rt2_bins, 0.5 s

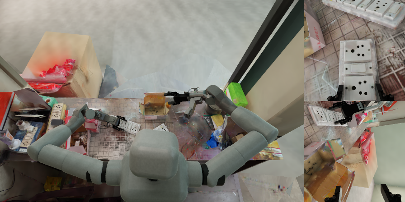R 456 -80 225, 14 90 -41, 23 37 90, 69. L 358 210 35, -1 -71 -70, -91 30 -29, 56. Camera -122 2 1182, 51 2 -86, 2 -100 0

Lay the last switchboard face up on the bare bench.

0 130 124 127 110 172 107 1 127 129 135 129 130 128 1
